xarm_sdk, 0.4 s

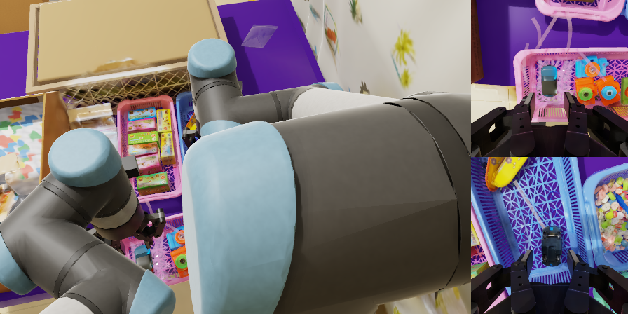R 478 -12 58, 1 0 -100, -16 -99 0, 45. L 281 151 106, 0 0 -100, 18 -98 0, 37. Camera -2 -3 806, 54 -5 -84, -10 -99 0
right.set_servo_cartesian([477.9, -12.1, 58.1, -179.8, -0.4, -9.5])
right.set_gripper_position(451)
left.set_servo_cartesian([280.7, 151.2, 105.8, -180.0, 0.0, 10.2])
left.set_gripper_position(373)

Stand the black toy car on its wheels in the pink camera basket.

right.set_servo_cartesian([478.3, -12.0, 41.3, -179.9, -0.1, -9.6])
left.set_gripper_position(375)
